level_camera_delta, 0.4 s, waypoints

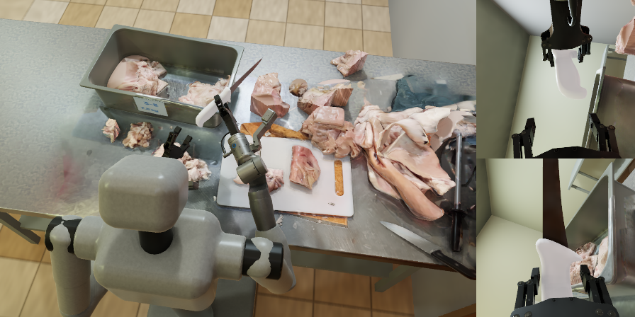R -52 983 772, -36 -4 93, 36 91 18, 55. L -171 1018 674, 50 -34 80, 31 93 20, 72. Camera 1218, 0 87 50, 100 0 0

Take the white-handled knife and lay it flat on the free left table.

R472485515504503508459 L507492514501500500500
